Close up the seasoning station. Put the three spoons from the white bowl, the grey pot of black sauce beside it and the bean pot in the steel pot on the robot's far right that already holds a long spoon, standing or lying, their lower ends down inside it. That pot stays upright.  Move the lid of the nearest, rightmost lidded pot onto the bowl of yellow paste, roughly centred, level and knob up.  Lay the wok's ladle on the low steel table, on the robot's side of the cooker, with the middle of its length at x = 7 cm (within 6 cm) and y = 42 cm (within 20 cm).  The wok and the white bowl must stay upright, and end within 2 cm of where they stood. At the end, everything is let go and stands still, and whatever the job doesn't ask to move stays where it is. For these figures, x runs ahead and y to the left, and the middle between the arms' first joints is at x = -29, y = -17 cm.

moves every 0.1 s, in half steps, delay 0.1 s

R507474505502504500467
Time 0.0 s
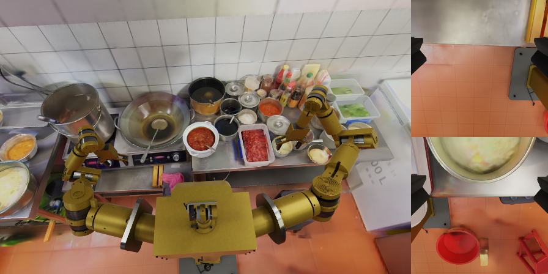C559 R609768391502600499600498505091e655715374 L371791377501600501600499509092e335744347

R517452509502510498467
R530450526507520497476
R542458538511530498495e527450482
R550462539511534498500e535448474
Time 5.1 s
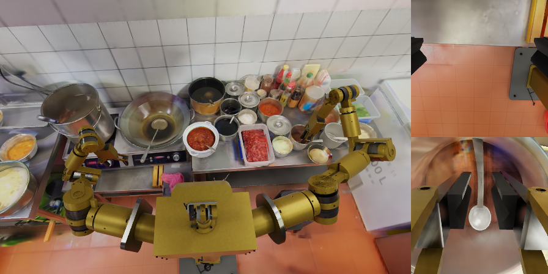C559 R639779412498600501483500401020e669717361 L371791377501600501600499509092e335744347

R502528498
R503522496
R503510496500500500480
R502502498500500500480
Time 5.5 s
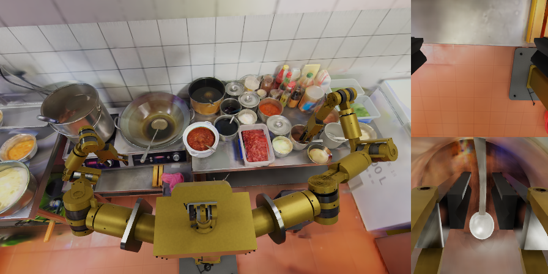C559 R639783412498600501483501402015e670717360 L371791377501600501600499509092e335744347

R502500498500500498490
R500500500500500500494
R500500500500500500494
R500500500500500500494
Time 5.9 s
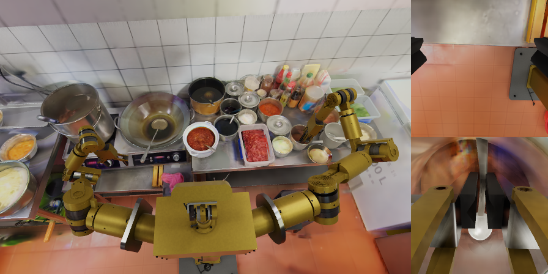C559 R639783412498600501483501402007e671717359 L371791377501600501600499509092e335744347

R500472500
R500446500
R495418507
R495402507
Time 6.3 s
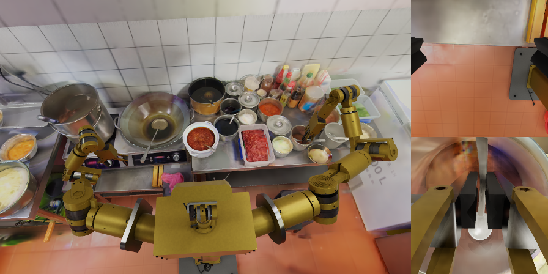C559 R640776410500600499482499402007e668715362 L371791377501600501600499509092e335744347

R502400511501498494494
R514406513500498488494
R521424520501494480494e466442531
R539444521501494472494e472442519
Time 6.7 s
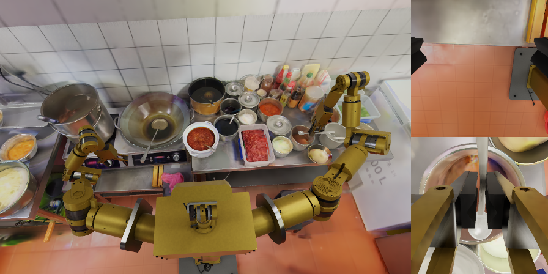C559 R644757411507600498484500401007e660708370 L371791377501600501600499509092e335744347

R546448518497494469494
R546448518498494467494
R544452518498494467494
R544454516498494467494
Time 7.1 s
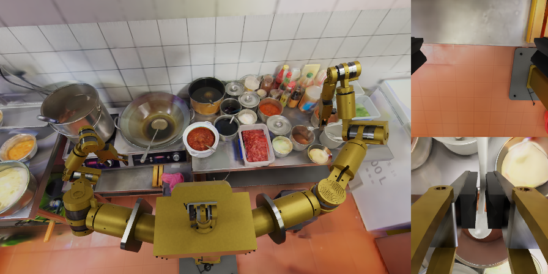C559 R655747415532595497488500401007e654698374 L371791377501600501600499509092e335744347

R544454514498494467494e481456505
R548452517498494467494e484458501
R529470509499498482494
R502490502
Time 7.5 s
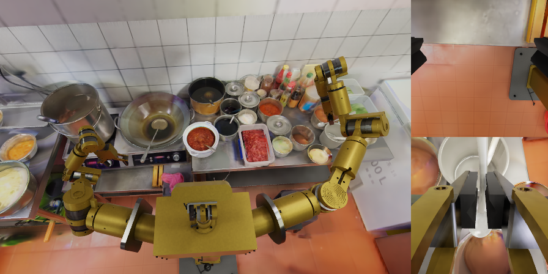C559 R665739417553585496492500400007e650691376 L371791377501600501600499509092e335744347

hold
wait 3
R524508504500500490494e507508497
R579524512504496466494e524530488
R623538516506488442494e547552474
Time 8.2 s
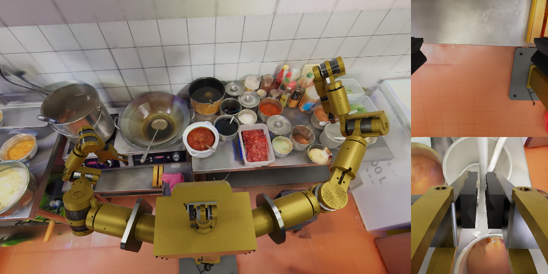C559 R669739419559581498493503400007e651692375 L371791377501600501600499509092e335744347

R634546511501480435494e555556463
R607544503496476444494e552546460
R563532499494480466494e535530472
R523516494496492487494e517512487
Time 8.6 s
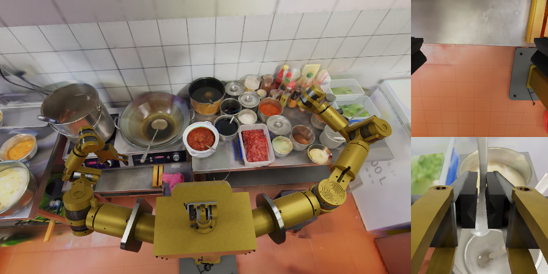C559 R692747422586551510509505400007e660701369 L371791377501600501600499509092e335744347

R505504495
hold
hold
hold
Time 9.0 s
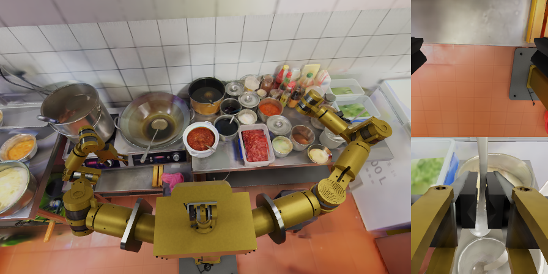C559 R694748421587548511511504401007e662703368 L371791377501600501600499509092e335744347

R502512500
R502524500
R500530500
R500530498
R500524498
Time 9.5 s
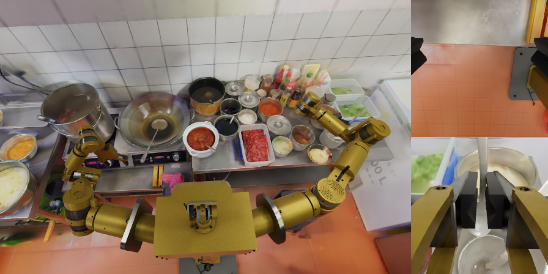C559 R694753422587548512511504401007e662704368 L371791377501600501600499509092e335744347

R500524498
R500528500
R502528500
R500528498498498500494
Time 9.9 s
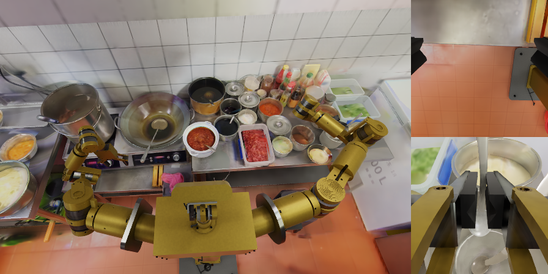C559 R694758422587548511511504401007e662707368 L371791377501600501600499509092e335744347

R500530498
R500530498
R500528498
R500518498e498496502
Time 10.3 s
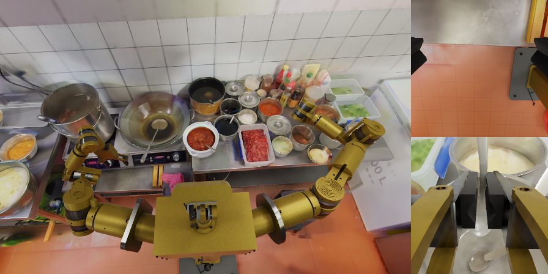C559 R694764422587548512511504401007e662709368 L371791377501600501600499509092e335744347

R500518498e498496502
R500520502
R500528500
R500528500
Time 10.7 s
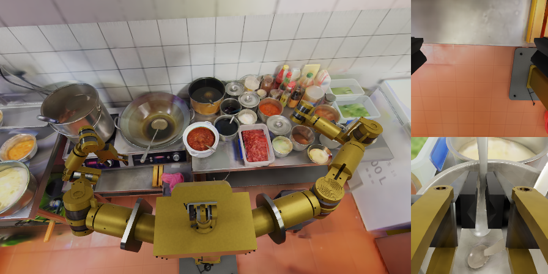C559 R694769422587548512511504401007e661709368 L371791377501600501600499509092e335744347

R500516498
R500506498500500500514
R500502500500500500512
R500500500500500500509
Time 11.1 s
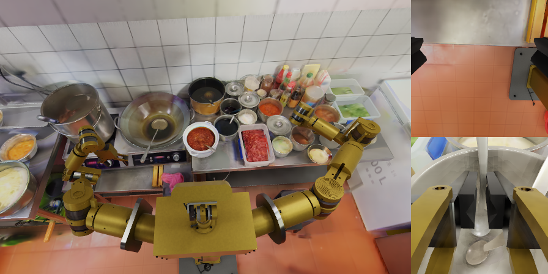C559 R694772422587548512511504401012e661711368 L371791377501600501600499509092e335744347

hold
hold
hold
R484476499
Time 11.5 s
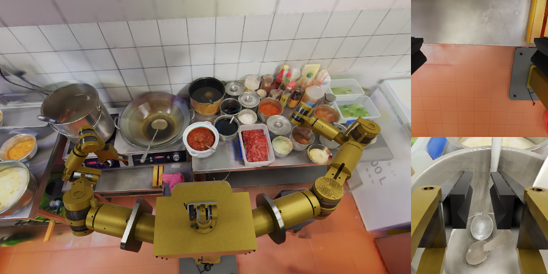C559 R694772422587548512511504401017e661710369 L371791377501600501600499509092e335744347

R468452496
R460442495496492510540
R461440491493484519540
R475450490494482523529
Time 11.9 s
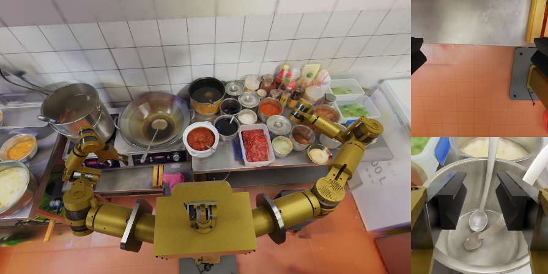C559 R688763420584552513516500401038e661707368 L371791377501600501600499509092e335744347

R486464487494480525510
R493468484492480525500
R495470485492482525500
R493472483491482527500
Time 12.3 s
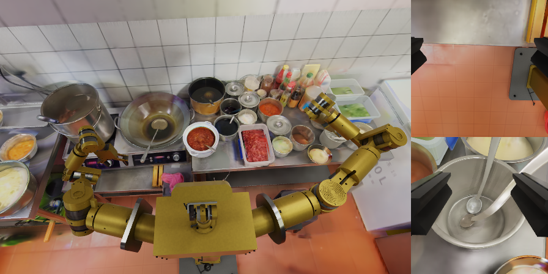C559 R683756417570568521532496405056e670700359 L371791377501600501600499509092e335744347

R493472483491482527500
R493472484491482527500
R493472484492482525500
R491474484492482525500
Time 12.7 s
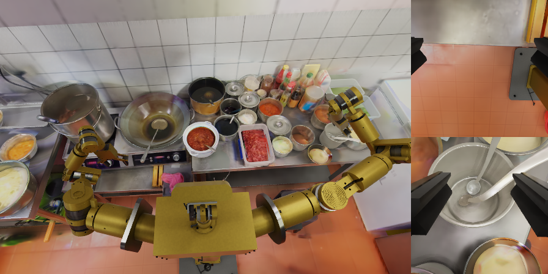C559 R681750413552582524548496412056e677697349 L371791377501600501600499509092e335744347

R491474484491482527500
R491472484491482527500
R489474484489482527500
R495484493495490515500
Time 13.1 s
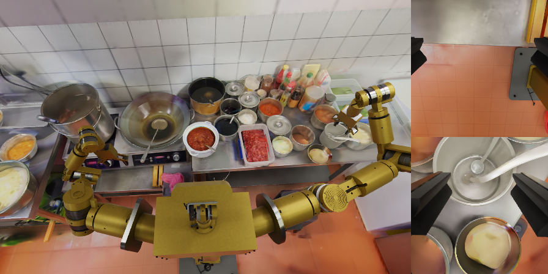C559 R678745410531592523562499421056e680696344 L371791377501600501600499509092e335744347

R500494500
hold
hold
hold
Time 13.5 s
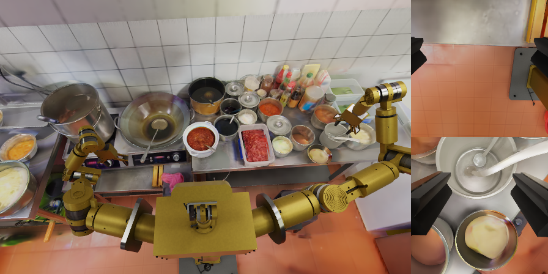C559 R678744409526594523564501423056e680696344 L371791377501600501600499509092e335744347

R488502508e494496509
R461506528497500504500e483490529
R422514551496500510500e466484557
R385520567494498513500e448480576
R360530571492498513500e432478590
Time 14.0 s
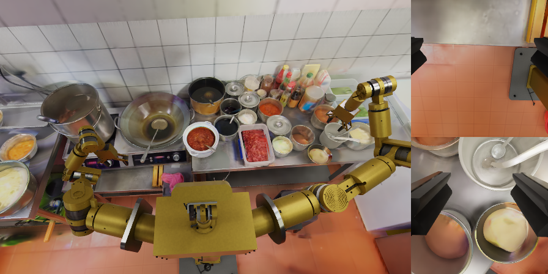C559 R666746417522595522563504422056e675693351 L371791377501600501600499509092e335744347

R340538569490502512500e414478595
R327544559488502512500e402480595
R328546545486504512500e396486585
R341546529486506508500e398490571
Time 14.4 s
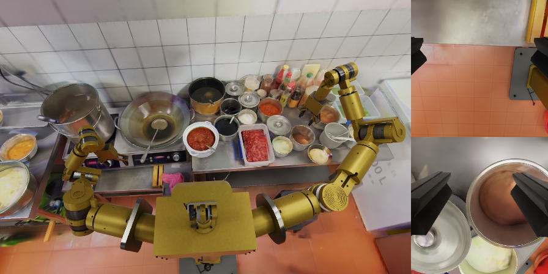C559 R633754430511598514559505419056e659689369 L371791377501600501600499509092e335744347

R363542517491506505500e409496555
R397534510493504503500e430500539
R437522503e453500522
R473508501e480500509
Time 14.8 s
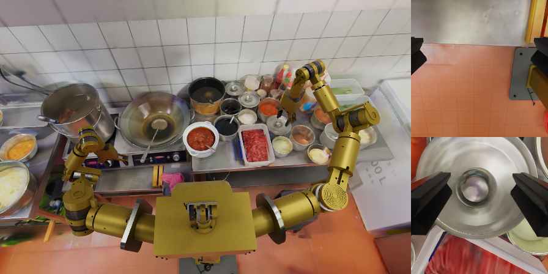C559 R608761434508599507555502417056e642688379 L371791377501600501600499509092e335744347

R494502499
hold
hold
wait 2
R500508500495502507487
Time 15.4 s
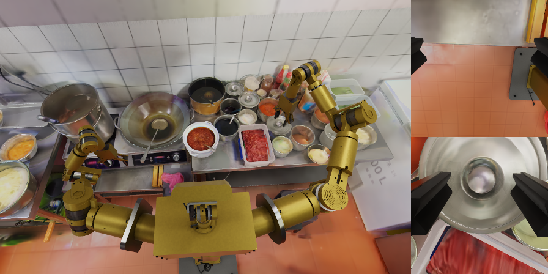C559 R606762434508599507555501417056e640688380 L371791377501600501600499509092e335744347

R500516502492502513487
R502524500492502513491
R502528500492502509500
R502524500495500505500
